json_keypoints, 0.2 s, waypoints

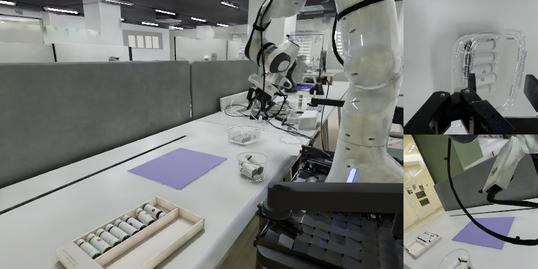R 441 -393 174, 46 -7 -88, 87 -14 47, 56. Camera 20 758 417, 50 -82 -28, -85 -52 0
{"arm": {"points": [385.9, -385.0, 279.9, 408.2, -387.8, 156.1, 474.4, -398.4, 191.5]}}

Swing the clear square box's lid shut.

{"arm": {"points": [386.6, -386.4, 280.1, 409.1, -389.2, 156.3, 475.1, -399.9, 191.6]}}
